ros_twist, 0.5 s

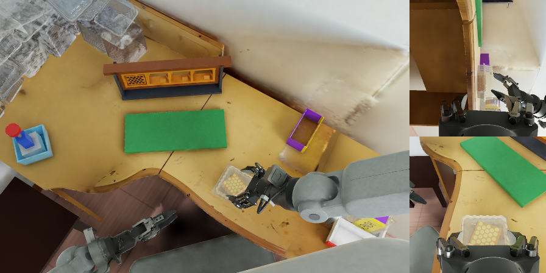R 357 -140 50, 41 41 -82, 71 -70 1, 83. L 320 46 25, 25 -97 0, 0 0 100, 71. Camera 115 8 1083, 36 -9 -93, -25 -97 0

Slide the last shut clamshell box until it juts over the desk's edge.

right_twist: {linear: {x: 0.009, y: 0.141, z: 0.000}, angular: {x: 0.00, y: 0.01, z: -0.03}}
right_gripper: {position: 0.080}
left_twist: {linear: {x: 0.000, y: 0.000, z: 0.000}, angular: {x: 0.00, y: 0.00, z: 0.00}}
left_gripper: {position: 0.072}
